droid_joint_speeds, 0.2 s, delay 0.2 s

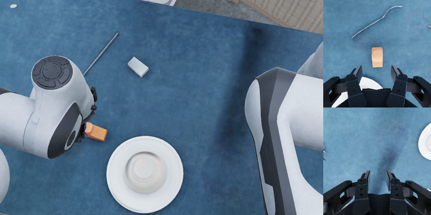R joints -8 -3 12 -120 1 117 118, 532 -205 307, 0 0 -100, -36 93 0, 30. L joints 14 -3 -16 -152 -2 148 -136, 423 234 123, -1 0 -100, 100 0 -1, 54. Camera 233 -22 1090, 28 9 -96, 30 -95 0

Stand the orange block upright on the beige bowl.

[0.00, 0.00, 0.00, 0.00, 0.00, 0.00, 0.00, 0.64, 0.03, 0.17, 0.00, -0.01, 0.10, 0.17, -0.14, 0.36]
